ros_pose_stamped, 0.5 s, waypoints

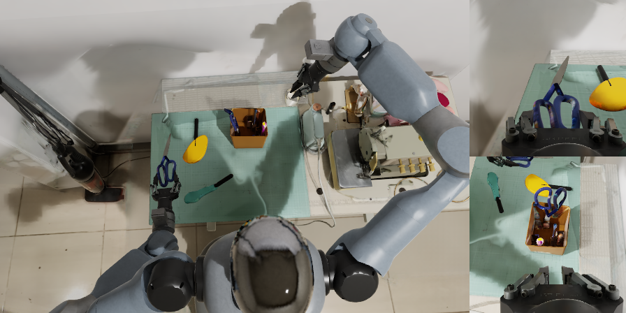R 530 -148 299, -2 37 -93, 100 7 0, 18. L 368 307 27, 93 5 -38, 5 -100 0, 65. Camera 37 49 1267, 29 0 -96, -5 -100 -1
right_pose: {position: {x: 0.5302, y: -0.1476, z: 0.2990}, orientation: {x: -0.668, y: -0.719, z: -0.131, w: 0.138}}
right_gripper: {position: 0.0183}
left_pose: {position: {x: 0.3676, y: 0.3072, z: 0.0268}, orientation: {x: -0.829, y: -0.019, z: -0.558, w: 0.014}}
left_gripper: {position: 0.0648}

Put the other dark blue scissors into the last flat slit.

right_pose: {position: {x: 0.5302, y: -0.1477, z: 0.2989}, orientation: {x: -0.668, y: -0.719, z: -0.131, w: 0.138}}
right_gripper: {position: 0.0190}
left_pose: {position: {x: 0.4494, y: 0.2419, z: 0.1461}, orientation: {x: -0.751, y: 0.210, z: -0.625, w: -0.019}}
left_gripper: {position: 0.0233}
